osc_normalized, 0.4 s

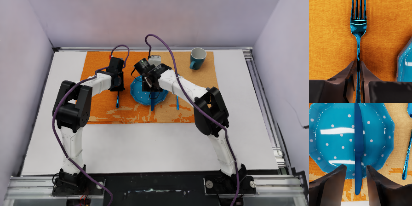R 429 7 91, 57 -1 -82, -4 -100 -1, 34. L 478 181 23, 57 3 -82, 2 -100 -2, 5. Camera -168 11 964, 51 -1 -86, -1 -100 1

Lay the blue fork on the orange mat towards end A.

[-0.003, 0.002, -0.007, -0.003, 0.001, 0.000, 0.20, -0.001, -0.003, 0.003, 0.000, 0.000, 0.000, 1.00]
